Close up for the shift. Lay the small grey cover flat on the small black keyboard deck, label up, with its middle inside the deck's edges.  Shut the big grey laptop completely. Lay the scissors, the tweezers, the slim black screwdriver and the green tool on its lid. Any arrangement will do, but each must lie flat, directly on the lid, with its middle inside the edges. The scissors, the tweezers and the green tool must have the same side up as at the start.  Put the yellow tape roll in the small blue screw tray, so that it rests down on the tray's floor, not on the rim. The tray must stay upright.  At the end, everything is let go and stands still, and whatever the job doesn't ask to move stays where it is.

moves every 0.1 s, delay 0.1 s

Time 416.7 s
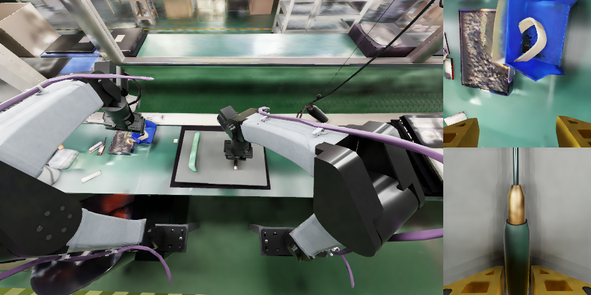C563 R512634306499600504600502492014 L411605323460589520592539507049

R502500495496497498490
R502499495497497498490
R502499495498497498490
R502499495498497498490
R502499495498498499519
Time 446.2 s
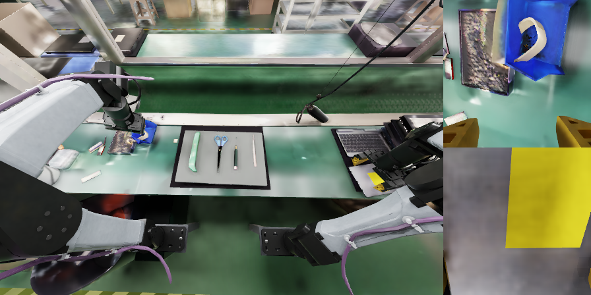C563 R641638285507599486523485404090 L411605323460589520592539507050

R481498465491481517500
R483499473493486514500
R485499481495490511500
R486499488496493508500
R487500490496495507500
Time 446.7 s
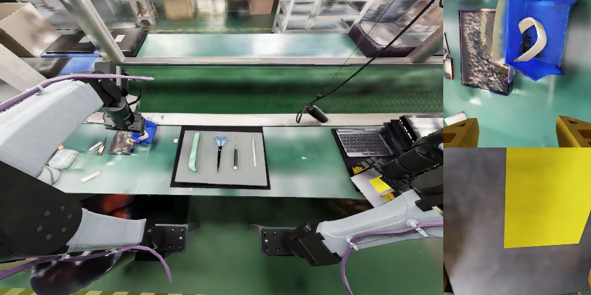C563 R639638278499598481538483409090 L411605323460589520592539507050

R486500490496497507500
R486500490496497507500
R488500491496498506500
R490500493497499505500
R493501495498499503500
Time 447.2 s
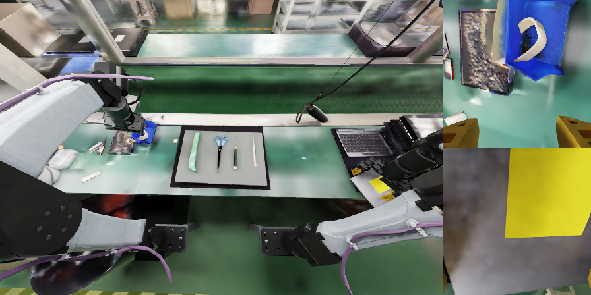C563 R637637277496598479542483411090 L411605323460589520592539507050

R496501497
R498502499
R499502499
R499502499
hold
